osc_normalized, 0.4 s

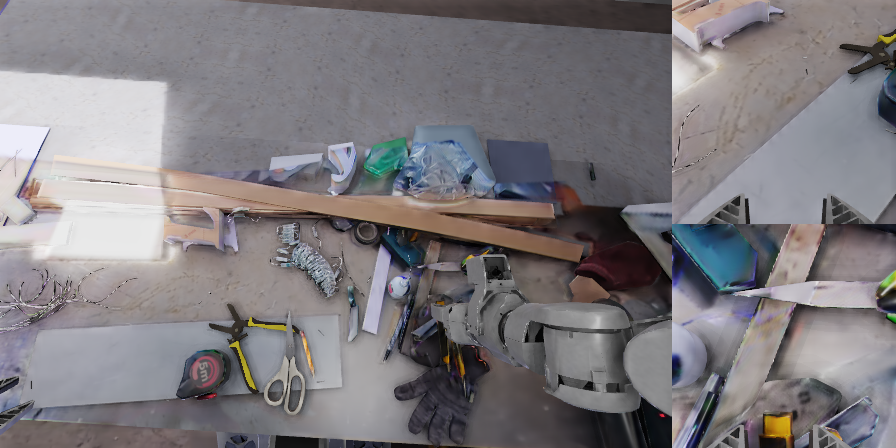R 516 -293 76, 23 0 -97, 1 -100 0, 31. L 380 410 154, 48 -47 -74, -70 -72 0, 38. Camera 436 -53 706, 38 -4 -92, -1 -100 4

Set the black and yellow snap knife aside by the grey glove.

[0.002, 0.002, -0.063, 0.000, 0.000, 0.000, 0.47, 0.000, 0.000, 0.000, 0.000, 0.000, 0.000, 0.37]
